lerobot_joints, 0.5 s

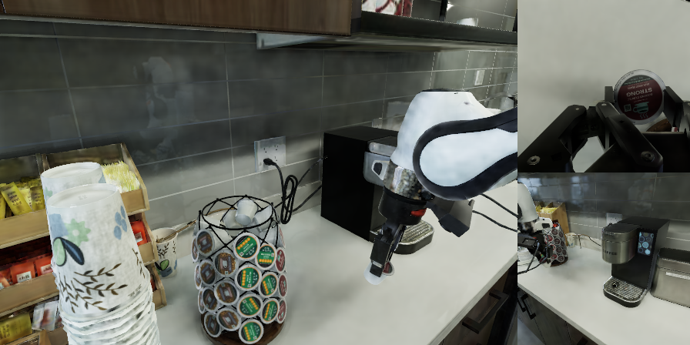R joints 5 -25 -2 -149 6 133 -19, 435 43 158, 13 10 -99, -31 95 5, 49. Camera 146 505 530, 80 -50 -32, -54 -84 -3
{"j1.pos": 5.3, "j2.pos": -24.7, "j3.pos": -1.9, "j4.pos": -148.6, "j5.pos": 5.9, "j6.pos": 133.3, "j7.pos": -18.8, "grip.pos": 56}

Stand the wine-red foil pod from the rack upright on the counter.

{"j1.pos": 2.4, "j2.pos": 1.7, "j3.pos": -0.9, "j4.pos": -133.5, "j5.pos": -2.9, "j6.pos": 123.1, "j7.pos": -10.2, "grip.pos": 10}
